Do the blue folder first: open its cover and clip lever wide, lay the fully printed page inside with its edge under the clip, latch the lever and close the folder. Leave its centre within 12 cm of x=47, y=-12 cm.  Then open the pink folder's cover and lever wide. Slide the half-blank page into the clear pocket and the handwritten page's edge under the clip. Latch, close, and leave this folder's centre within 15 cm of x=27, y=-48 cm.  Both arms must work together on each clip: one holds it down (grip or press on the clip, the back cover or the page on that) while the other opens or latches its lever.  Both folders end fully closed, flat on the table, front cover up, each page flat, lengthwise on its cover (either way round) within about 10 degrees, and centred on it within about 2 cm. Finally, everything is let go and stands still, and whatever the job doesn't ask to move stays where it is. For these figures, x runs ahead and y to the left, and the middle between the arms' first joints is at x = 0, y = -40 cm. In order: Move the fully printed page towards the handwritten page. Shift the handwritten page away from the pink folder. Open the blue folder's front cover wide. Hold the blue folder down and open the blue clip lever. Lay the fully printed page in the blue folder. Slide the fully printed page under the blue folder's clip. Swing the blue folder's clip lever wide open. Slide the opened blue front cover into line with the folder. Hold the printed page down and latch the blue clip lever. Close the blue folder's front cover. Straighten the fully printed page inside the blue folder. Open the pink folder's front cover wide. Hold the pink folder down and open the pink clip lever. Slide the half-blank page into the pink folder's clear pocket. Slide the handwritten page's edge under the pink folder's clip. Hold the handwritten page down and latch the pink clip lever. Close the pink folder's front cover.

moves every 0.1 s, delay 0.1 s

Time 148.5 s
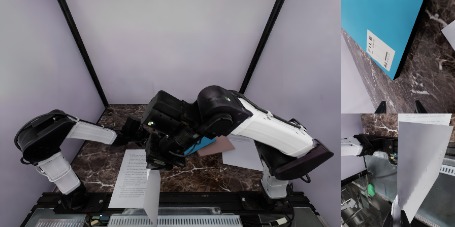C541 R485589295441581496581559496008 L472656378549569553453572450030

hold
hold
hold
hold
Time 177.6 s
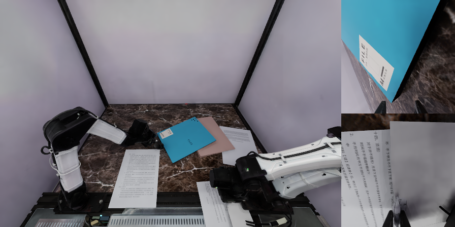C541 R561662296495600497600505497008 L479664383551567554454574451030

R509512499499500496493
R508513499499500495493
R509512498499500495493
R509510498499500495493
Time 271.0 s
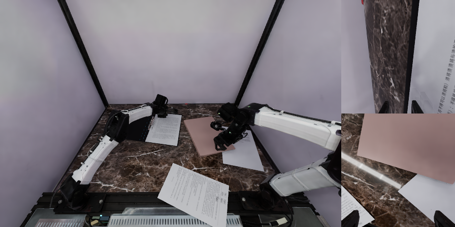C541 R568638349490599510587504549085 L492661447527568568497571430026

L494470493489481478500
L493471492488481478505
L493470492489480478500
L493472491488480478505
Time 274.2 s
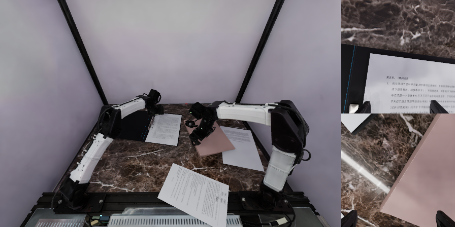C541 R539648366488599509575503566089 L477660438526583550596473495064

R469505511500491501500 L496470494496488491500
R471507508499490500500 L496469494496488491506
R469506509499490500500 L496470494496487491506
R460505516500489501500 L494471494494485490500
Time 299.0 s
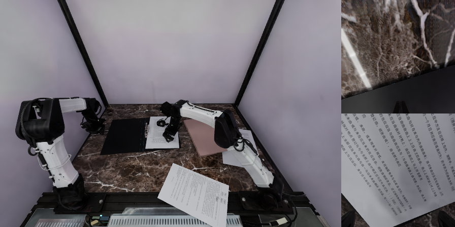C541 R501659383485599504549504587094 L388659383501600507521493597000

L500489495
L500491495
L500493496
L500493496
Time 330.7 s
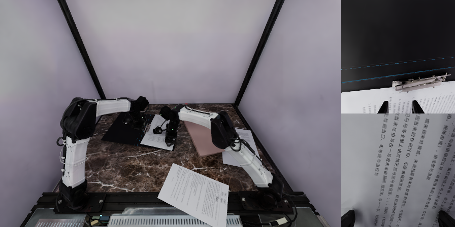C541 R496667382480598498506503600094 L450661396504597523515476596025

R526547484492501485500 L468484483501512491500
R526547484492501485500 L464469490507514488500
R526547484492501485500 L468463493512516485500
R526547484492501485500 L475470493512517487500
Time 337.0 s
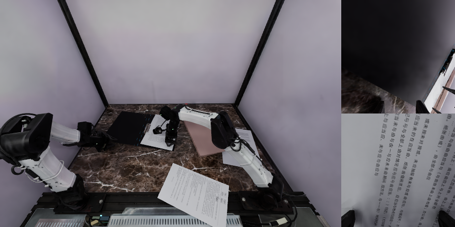C541 R496667382480598498506503600094 L411667377552569550547428551033

R526547484492501485500 L499500519501497504500
R526547484492501485500 L499500519501497503500
R526547484492501485500 L499500519501497503500
R526547484492501485500 L497500518501497503500
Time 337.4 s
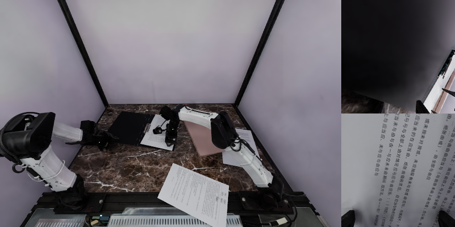C541 R496667382480598498507503600094 L413667379551570550547428552033

R526547484492500485500 L498500518501497503500
R526547484492500486500 L499500518501498503500
R526547484492500486500 L499500517502498504500
R525547484492500486500 L497499515502499503484
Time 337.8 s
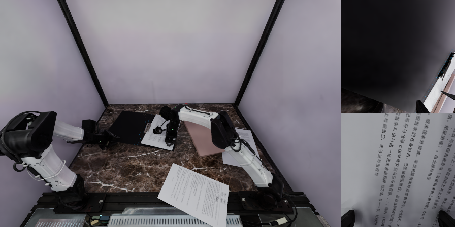C541 R497667382480598498508503600094 L414667380551570550546429553033

R525547483492499486500 L496499513502499503484
R525548483492499486500 L496497512502499503472
R525547483492499486500 L496495512503499502482
R525548483492499486500 L496495512503500502492
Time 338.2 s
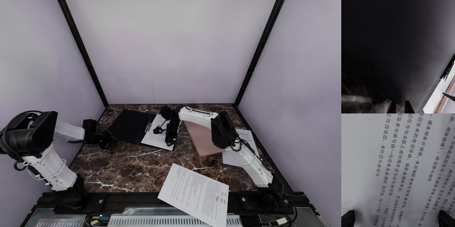C541 R497667382480598498508503600094 L414668381549571550546430554006

R525548482491499486500 L497494512503500502500
R525548482491499486500 L497494512503500502500
R525548482491499486500 L497495512503500502500
R525547482491499486500 L497494512503500502498
R525547483492499486500 L497495512503500502498
R524547483492499486500 L497496510503500502498
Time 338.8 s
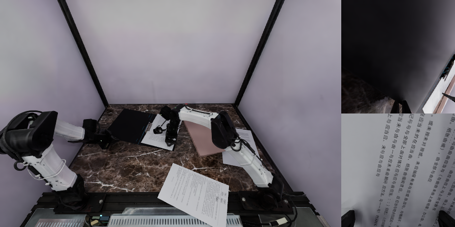C541 R497667382481598498508503600094 L414668381549571550546430554003

R524548483492499486500 L496498508
R524548482492499486500 L495499505
R524548482491499486500 L496499504
R524548482491499486500 L496500503
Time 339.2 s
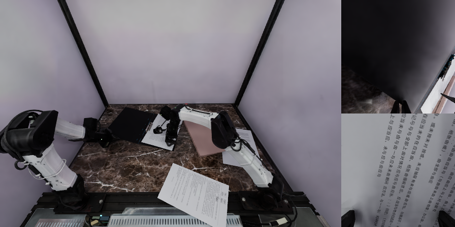C541 R497667382481598499508503600094 L414667383550571550547429553003

R525548482491499486500 L497500503
R524547483492499486500 L497500502
R524547483492499486500 L497500502
R524547483492499486500 L498499502
R524547483492499486500 L498499502
R524547483492499486500 L498500502
R524547483492499486500 L498500502
R524547483492499486500 L498500501
R524547483492499486500 L498500501
R524547483492499486500
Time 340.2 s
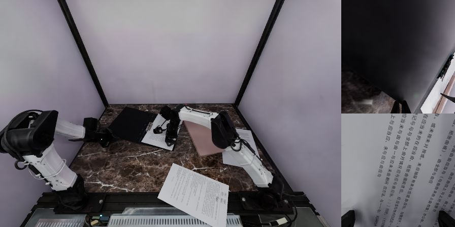C541 R497667382480598499508503600094 L414667383550570551547429552003

R524548483492499486500
R524548482492499486500
R524548483492499486500
R524548482492499486500
R525548482491499486500
R525548482491499486500
R525548482491498485500 L498501499499499500524
R524547482492498486500 L497502498499499500524
R524547483492499486500 L498502498499499499520
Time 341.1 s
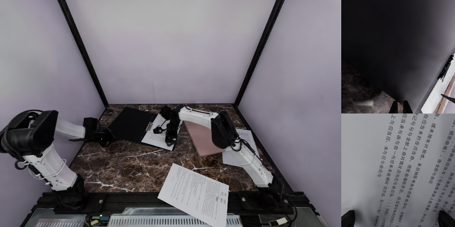C541 R497667382480598499509503600094 L413667385547570553549429551015

R524547482492499486500 L505502493497501497500
R524547482492499486500 L506499485496503495510
R525548482492499486500 L503497479495503495510
R525548482491499486500 L498493480494501495519
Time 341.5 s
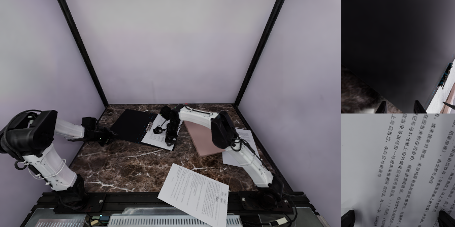C541 R497667382480598499509503600094 L409666386543571556550429550032

R525548482491499486500 L497491480492500495514
R524548482491499486500 L497492487490497495526
R524547482492499486500 L497495494488495496518
R524548482492499486500 L501498494488496496511
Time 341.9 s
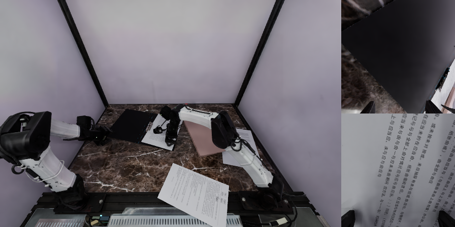C541 R497667382480598499509503600094 L403663387539571558549430552059

R524547483492499486500 L502500493488495495517
R525548482491499486500 L503505490486494494516
R525548482491499485500 L503506490486494494510
R524548482491499486500 L504507490487494494500
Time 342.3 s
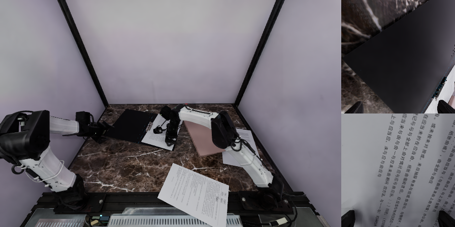C541 R497667382480598499509503600094 L400660390533574559549433556080

R524547482492499486500 L506509488487496493500
R524547483492499486500 L509513487487497493505
R524548482492499486500 L511514489488498492505
R524548482491499486500 L512515490489498492500
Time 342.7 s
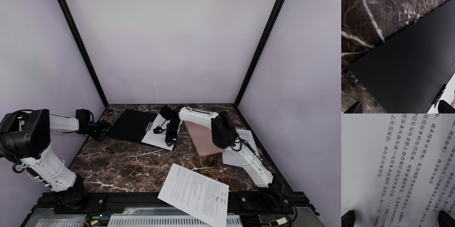C541 R497667382480598499509503600094 L397659392529576558547436560083

R524547482491499486500 L514514489490498492500
R525548482491499485500 L515511488491499492500
R524547483492499486500 L516508488492500492500
R524547483492499486500 L516507489493501492500
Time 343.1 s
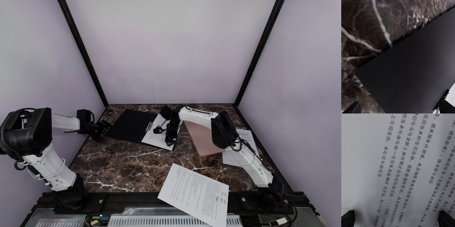C541 R497667382480598499509503600094 L396661393527578557545437564085

R524547482492499486500 L516507489493501493500
R524548482491499486500 L516507489493502493500
R524547483492499486500 L515506489493502493500
R524547482491499486500 L514505490494502494500
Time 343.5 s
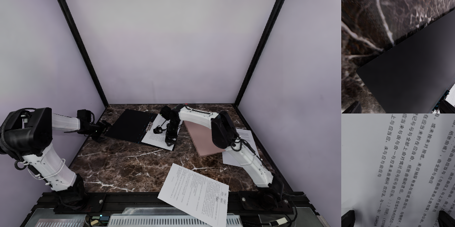C541 R497667382480598499509503600094 L397662392528578556543438566085

R524547482492498486500 L511503493496502495500
R524547483492499486500 L507501496498501497500
R524548483492499486500 L503500498
R524547482491499486500
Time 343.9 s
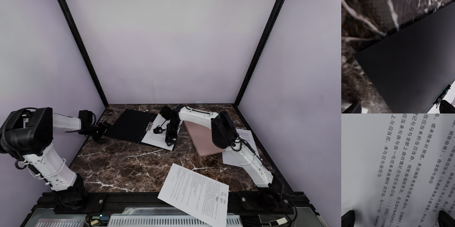C541 R497667382480598499509503600094 L400663390532579552541439568085

R524547482491499486500
R524547483492499486500
R524548482492499486500
R524547482492499486500 L501501502
R524548482491499486500 L503502504
R525548482491499485500 L505503505
R525548482491499485500 L505504507
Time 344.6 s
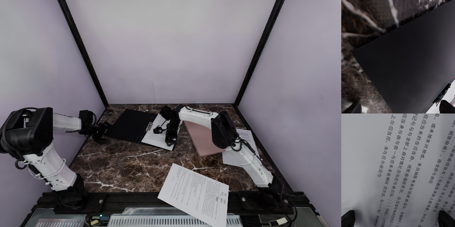C541 R497667382480598499509503600094 L401664389533579551541439568085

R524547483492499486500 L504502511
R524547482492499486500 L503500513502498502500
R524548482492499486500 L502500514502498502500
R524548482491499486500 L501500514502498502500
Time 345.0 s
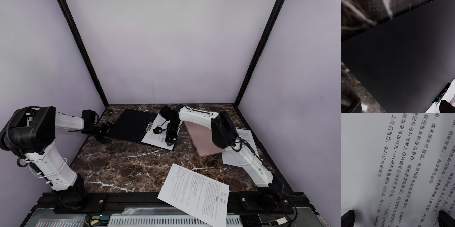C541 R497667382480598499509503600094 L404664391535579550541439568085

R525548482491499486500 L498499511507498499500
R525548482491499485500 L496498508511498496500
R524547482492499486500 L495497504515498494500
R524547482492498486500 L497497499517499491500
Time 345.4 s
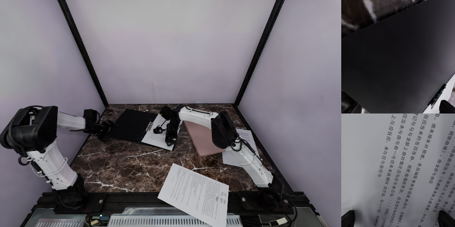C541 R497667382480598499509503600094 L405664394536576554540435565085

R524548482491499486500 L495496498518498490500
R524548482491499486500 L496496499519499490500
R524548482491499486500 L496496499518499490500
R524547482492498486500 L497496498518499490500
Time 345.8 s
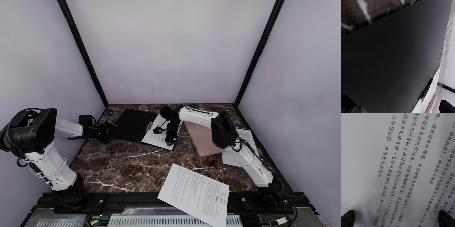C541 R497667382480598499509503600094 L405662394542562566532422554085

R524547482492498486500 L498496500517499491500
R524548482492499486500 L499496501516499492500
R524548482491498486500 L501497504513499494500
R524548482491498486500 L502497504509499495500
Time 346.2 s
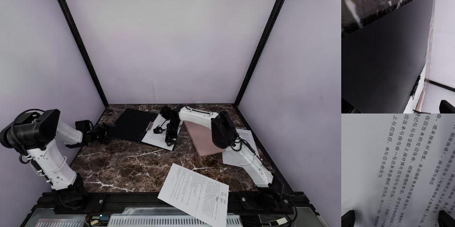C541 R497667382480598499509503600094 L405661395547548574524412541085

R524548482491498486500 L501498503506499497500
R524547482492498486500 L500499500504499498500
R524547482492498486500 L499499498503499500500
R524547482492498486500 L498499497
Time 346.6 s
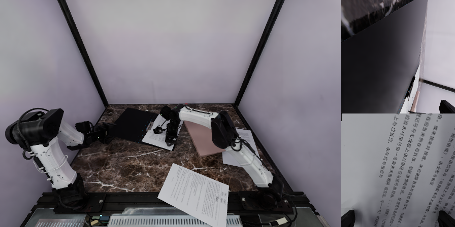C541 R497667382480598499509503600094 L405660397548543577521410537085

R524547482491498486500 L498499497
R524548482491498486500 L498499497
R524547482492498486500 L499500497
R524547482492498486500 L499500498
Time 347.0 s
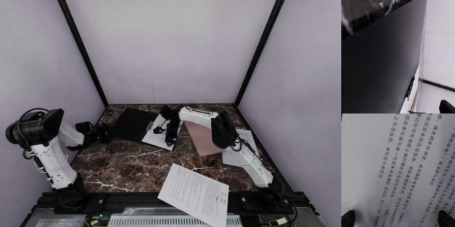C541 R497667382480598499509503600094 L405660397548542577521409536085

R524548482492498486500
R524548482491498486500
R524548482491498486500
R524547482491498486500
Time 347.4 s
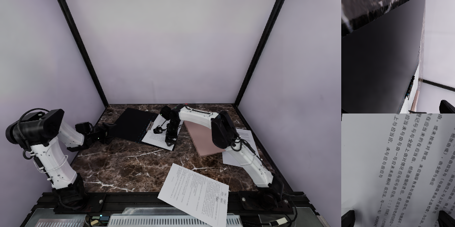C541 R497667382480598499509503600094 L406660396548541577521409536085

R524547482492498486500 L499500499500500500483
R524547482492499486500 L499500498500499500483
R524547482492498486500 L499500498500499500471
R524547482491498486500 L499499498500499500481
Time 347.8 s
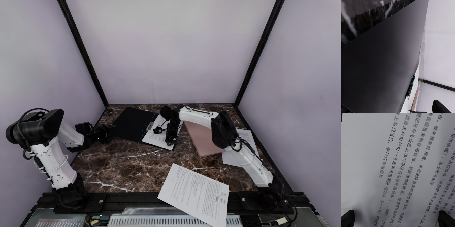C541 R497667382480598499509503600094 L406660396548541577521409536066

R524548482491498486500 L498498499500499500470
R524547482492499486500 L498497499500499500481
R524547482492499486500 L497497499501500502473
R524547482492498486500 L497496498502500505484
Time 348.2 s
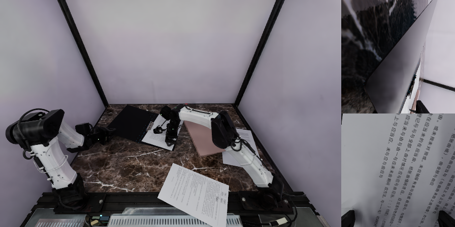C541 R497667382480598499509503600094 L406661395548542577521409537031

R524548482491498486500 L497495496504502511482
R524548482491499486500 L497494495506504517491
R524547482492498486500 L497494494508506522486
R524547482492499486500 L496496493508506524490
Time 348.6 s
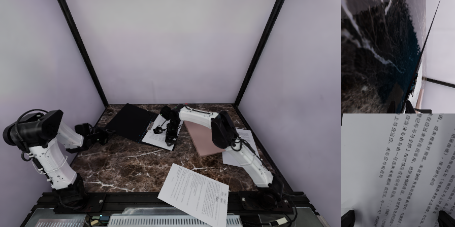C541 R497667382480598499509503600094 L406660394548542577528410532010

R524548482492499486500 L495500494504503518492
R524548482492499486500 L495505495500500512493
R524547482491499486500 L494510495496498508494
R525548482491499485500 L493512495495497506494
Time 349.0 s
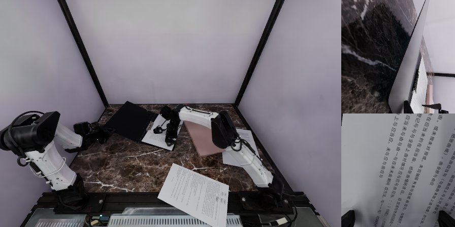C541 R497667382480598499509503600094 L407656393547541578541411521007

R525548482491498485500 L493512495495497506494
R524547482492498486500 L493513495495497506494
R524547483492498486500 L493513495495497506494
R524548483492499486500 L493514496494497505494
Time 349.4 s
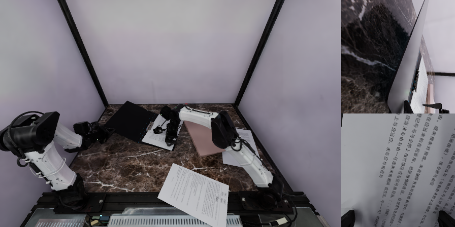C541 R497667382480598499509503600094 L407655393547541578543412520007

R524548483492499485500 L493514496494496504494
R524547483492499485500 L493514496494496503494
R525547483492499485500 L493514496494496503494
R525547483492499485500 L493514497495496503494
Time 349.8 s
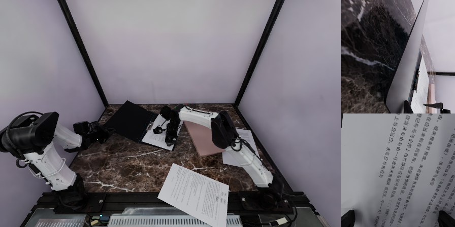C541 R497667382480598499508503600094 L407655393547541578544412519007

R519534487494499489500 L494513497495497503494
R513521491496499493500 L493513497495496503494
R507509496498499496500 L497502496501500507494
R501496499500500500500 L501491496507503511494
R502485499 L506481495512506514494
R503474499 L511476494515509516494
R515466498499504499500 L517472494516511517495
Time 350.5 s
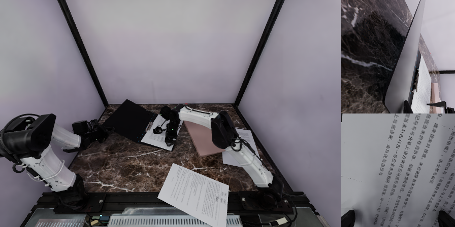C541 R497667382480598498508503600094 L407652393546540579550415515007

R524464497498508499500 L522471493516513517495
R539473494495513498496 L525474492513513516496
R546472496495517499500 L526478492510512514497
R547474500496519501500 L525482492507510511497
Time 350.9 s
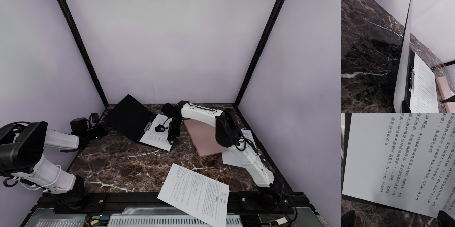C541 R503660379484599496513506599092 L411641392545536582569428494004

R545478502497520502495 L527483492505510511498
R542483501498520503495 L528484492504510511498
R538487499498519504500 L528484492503509511499
R538488499497520504500 L527485493502508511499
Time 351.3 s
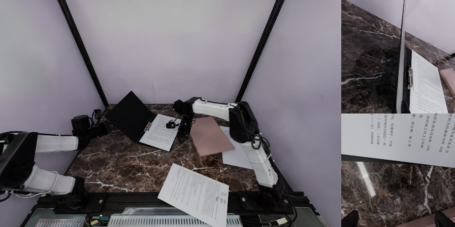C541 R520656378486599494531510595087 L417635390544536582579441483002

R538488501497520504500 L526486494501507512499
R536489501497519505500 L524487494500506511499
R538491498497519505492 L523489495500505511499
R539492497496519505492 L522489495500504512499
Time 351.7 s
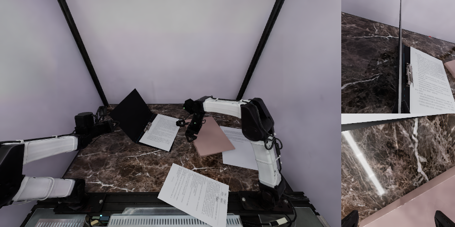C541 R533654377486599493548513587085 L423631388541540582587457477002

R537491496497519505495 L521490495500503511500
R537491498497519505500 L515491496500502512500
R538493496496519504500 L509492498500501512500
R537494496496518504500 L505492499500500512500
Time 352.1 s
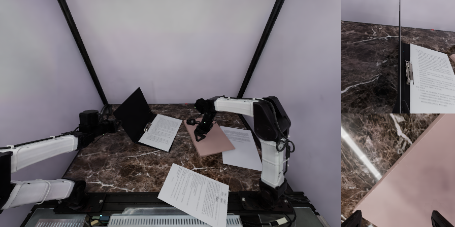C541 R547653376484598492562516577079 L428628386537544582592473473001

R538495495496519504492 L499493501501499513500
R539495494495519504492 L494494502502498513500
R537495494496518505495 L491495503502498513500
R538495495496518505500 L487496504502499513500
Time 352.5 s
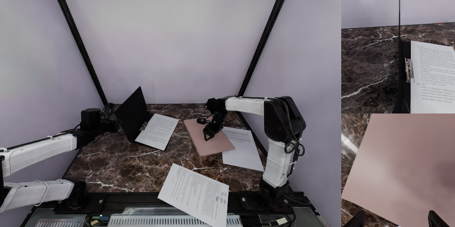C541 R561653375483598492575519563072 L427626386529547583596489473001

R540497492495518504500 L483497505503499514500
R537498492495518504500 L483497505503500513500
R538501491494518504492 L476498507503499513500
R538504490494518505492 L472499509503499513500
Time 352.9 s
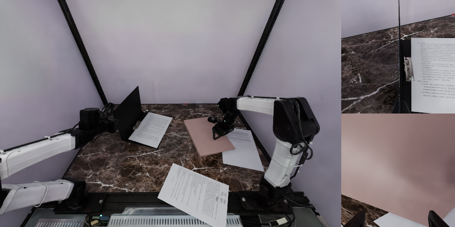C541 R574653374480598492585522548070 L421626386520548585596507474001

R537505489494517505495 L472499510504499512500
R538507489494517505500 L472501510505500512500
R538507490495517505500 L474501511506502511500
R536507491495517505500 L476501511506503510500
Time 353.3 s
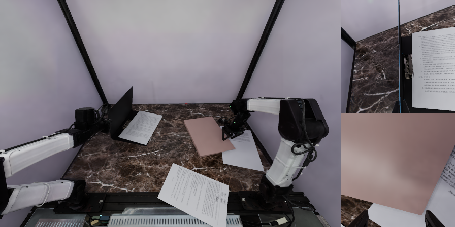C541 R588655372477597490592525531064 L410627388507549587594526477001

R523504493497512504500 L473503513508503512500
R508501496499506504500 L473504515509504513500
R497500496499502504500 L484502513508505509500
R494500496499501504500 L493504511509505510500
